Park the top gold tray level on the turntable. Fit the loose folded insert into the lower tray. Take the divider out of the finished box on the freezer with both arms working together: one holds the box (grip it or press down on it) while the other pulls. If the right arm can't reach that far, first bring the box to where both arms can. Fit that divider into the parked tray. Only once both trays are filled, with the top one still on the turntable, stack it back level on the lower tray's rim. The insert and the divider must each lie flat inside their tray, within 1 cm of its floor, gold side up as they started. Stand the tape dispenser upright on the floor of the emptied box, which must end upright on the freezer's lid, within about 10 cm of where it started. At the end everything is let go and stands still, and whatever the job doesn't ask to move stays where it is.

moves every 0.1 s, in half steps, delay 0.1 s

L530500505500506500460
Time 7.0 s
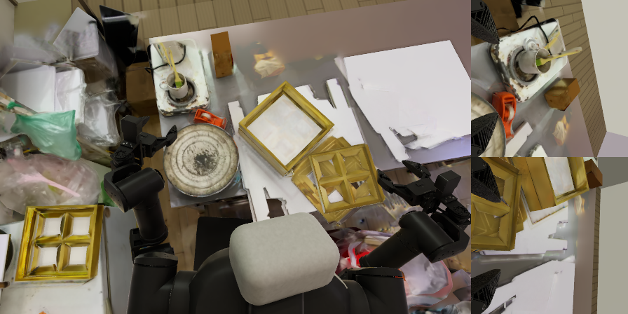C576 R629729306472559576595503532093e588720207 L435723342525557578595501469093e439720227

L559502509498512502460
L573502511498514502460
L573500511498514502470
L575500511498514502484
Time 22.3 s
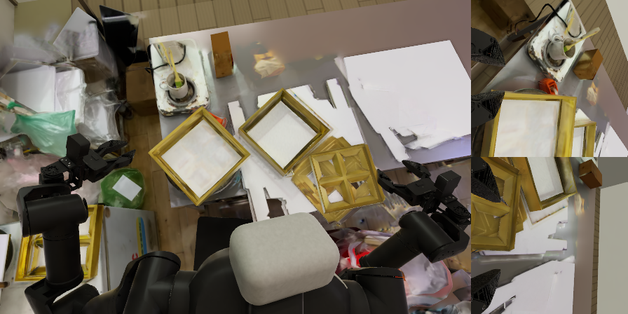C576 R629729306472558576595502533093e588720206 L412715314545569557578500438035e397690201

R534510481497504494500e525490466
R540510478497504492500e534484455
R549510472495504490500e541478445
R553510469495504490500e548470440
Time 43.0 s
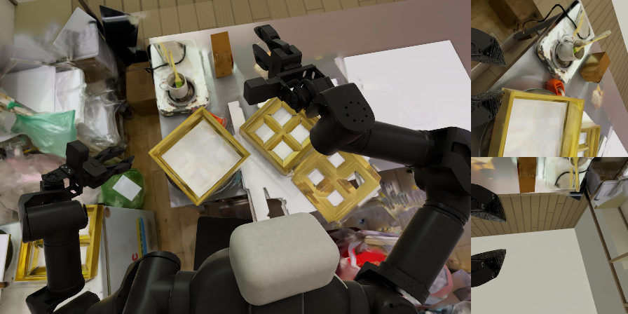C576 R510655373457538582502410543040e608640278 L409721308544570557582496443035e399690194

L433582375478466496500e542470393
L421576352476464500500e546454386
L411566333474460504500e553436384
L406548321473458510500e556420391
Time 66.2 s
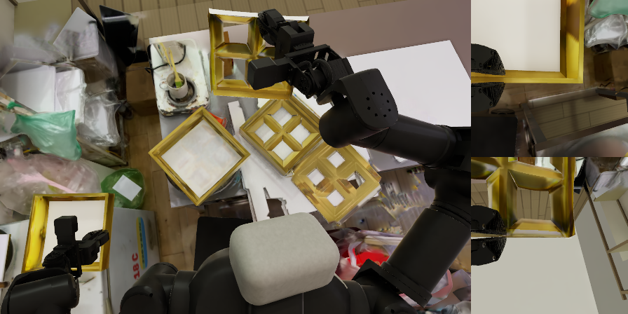C576 R511636373457536583503409541002e607630276 L384744245498592538600501503008e419661154

L466548471
L459538470
L468526475
L476520482
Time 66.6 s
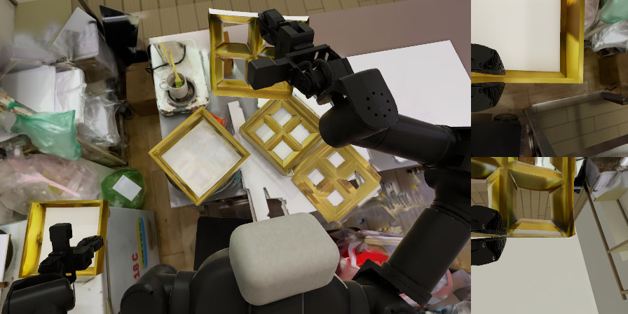C576 R511636373457536583503409541002e607630276 L376752240498593537600500503008e418659154

L475518486
L474520482
L483516488
L488516495
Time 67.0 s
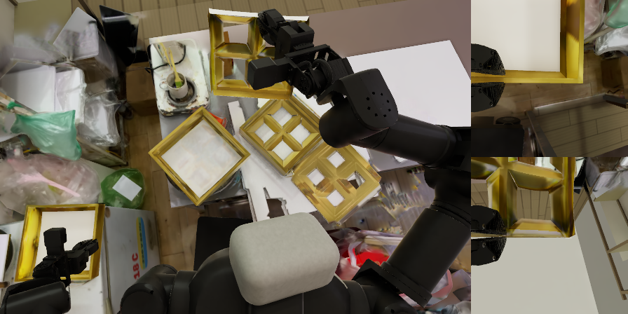C576 R511636373457536583503409541002e607630276 L371755237498593537600500503008e417659154

L492516497
L494516499
L498510502
L498510502
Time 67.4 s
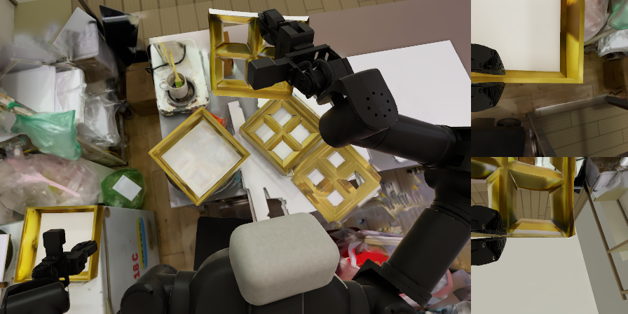C576 R511636373457536583503409541002e607630276 L369758236498593537600500503008e416659155

L498512502
L498514502
L498514504
L498510504
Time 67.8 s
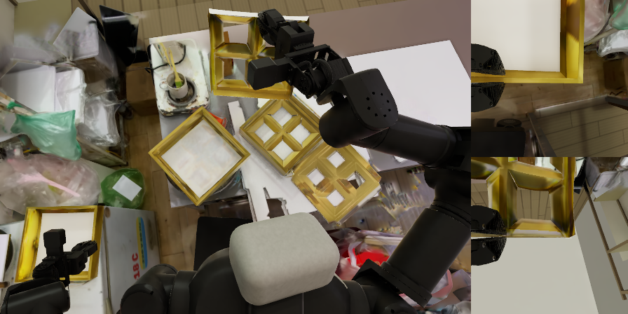C576 R511636373457536583503409541002e607630276 L368760236499593537600500503008e415660155

L500506502
L502504502
L502504502
L502504502
L502504502
L502504502
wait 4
L502502500
L502502500
L502504500500500500528
L502502500500500500528
